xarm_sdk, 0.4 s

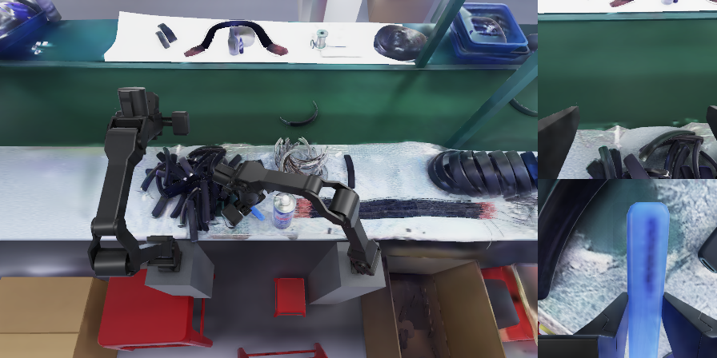R 176 57 42, 5 2 -100, 72 -69 2, 19. L 355 307 279, 78 1 -63, 1 -100 -1, 86. Camera -190 6 963, 46 -1 -89, 1 -100 2
right.set_servo_cartesian([176.2, 56.6, 41.8, 178.8, -3.1, 46.2])
right.set_gripper_position(184)
left.set_servo_cartesian([354.7, 307.5, 279.1, -179.4, -51.1, -0.1])
left.set_gripper_position(850)

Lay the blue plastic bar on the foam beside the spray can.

right.set_servo_cartesian([175.6, 56.8, 17.1, 179.0, -3.0, 46.0])
right.set_gripper_position(146)
left.set_servo_cartesian([354.7, 307.4, 279.2, -179.4, -51.1, -0.2])
